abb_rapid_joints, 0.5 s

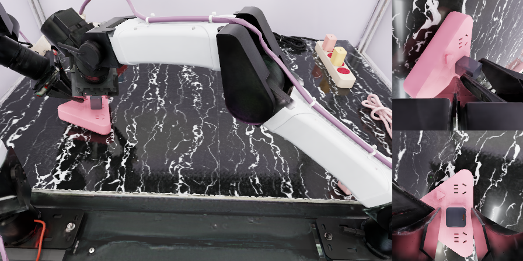R joints 66 152 140 -35 28 41, 319 260 72, 68 36 -64, 32 -93 -18, 45. L joints 20 100 60 -42 40 -4, 307 302 67, 32 -56 -76, 25 -73 64, 0. Camera -201 4 464, 71 1 -70, 3 -100 1
T_ROB_R: MoveAbsJ [66.0,152.0,139.9,-35.0,28.1,40.5], vmax, fine, tool0;
T_ROB_R: g_MoveTo 44.7;
T_ROB_L: MoveAbsJ [19.8,100.1,59.9,-41.7,39.5,-4.2], vmax, fine, tool0;
T_ROB_L: g_MoveTo 0.0;

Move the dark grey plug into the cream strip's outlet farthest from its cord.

T_ROB_R: MoveAbsJ [66.2,152.7,139.1,-33.8,28.1,40.9], vmax, fine, tool0;
T_ROB_R: g_MoveTo 13.7;
T_ROB_L: MoveAbsJ [19.7,102.1,57.3,-39.9,35.2,-4.5], vmax, fine, tool0;
